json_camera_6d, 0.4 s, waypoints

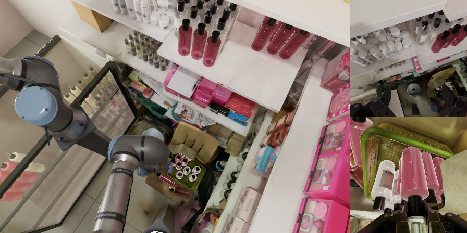R -16 332 1361, 68 37 63, 17 -92 36, 28. L -211 -374 515, 35 5 94, 65 70 -28, 88. Camera 645, 0 -37 -93
{"right": {"position": [-0.016, 0.332, 1.361], "rotation": [-0.709, 0.139, 0.691, 0.172, -0.917, 0.361], "gripper": 0.028}, "left": {"position": [-0.211, -0.374, 0.515], "rotation": [0.673, -0.709, -0.212, 0.652, 0.703, -0.283], "gripper": 0.088}}

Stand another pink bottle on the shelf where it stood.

{"right": {"position": [-0.019, 0.259, 1.222], "rotation": [-0.717, 0.152, 0.681, 0.154, -0.918, 0.367], "gripper": 0.000}, "left": {"position": [-0.211, -0.374, 0.515], "rotation": [0.673, -0.709, -0.212, 0.652, 0.703, -0.283], "gripper": 0.088}}
